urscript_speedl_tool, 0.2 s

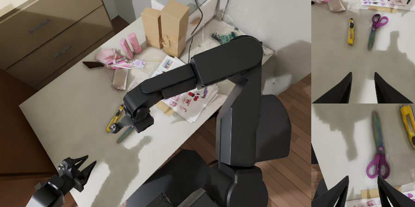R -113 606 160, -10 99 -12, -57 4 82, 48. L -306 625 25, 39 61 69, 87 0 -50, 38. Base. Camera 722, -8 92 37, 100 9 0

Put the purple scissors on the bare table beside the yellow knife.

halt
